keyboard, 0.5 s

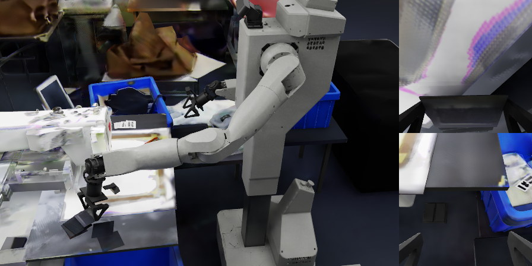R -74 1117 1835, -79 61 -9, -11 0 99, 89. L -419 1137 1116, -19 97 -18, 65 -2 -76, 81. Base. Head -8 55. Camera 1540, 0 56 83, 100 0 0

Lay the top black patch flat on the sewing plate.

L> d8 r16 w2 x7
